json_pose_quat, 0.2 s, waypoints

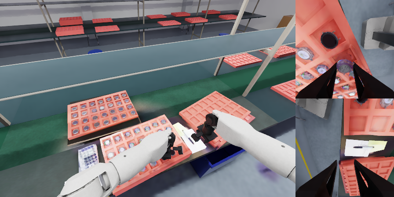R 596 -297 198, 0 0 -100, 90 44 0, 46. L 534 -54 110, 0 1 -100, -100 9 1, 42. Base. Camera 157 60 948, 74 -1 -68, -1 -100 1
{"right": {"position": [0.596, -0.297, 0.198], "rotation": [0.002, -0.531, -0.847, 0.000], "gripper": 0.046}, "left": {"position": [0.534, -0.054, 0.110], "rotation": [0.000, -0.676, 0.737, 0.004], "gripper": 0.042}, "base": [0.000, 0.000, 0.000]}

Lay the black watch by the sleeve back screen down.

{"right": {"position": [0.596, -0.298, 0.198], "rotation": [0.008, -0.534, -0.845, -0.002], "gripper": 0.045}, "left": {"position": [0.540, -0.054, 0.114], "rotation": [0.000, -0.676, 0.737, 0.003], "gripper": 0.032}, "base": [0.000, 0.000, 0.001]}
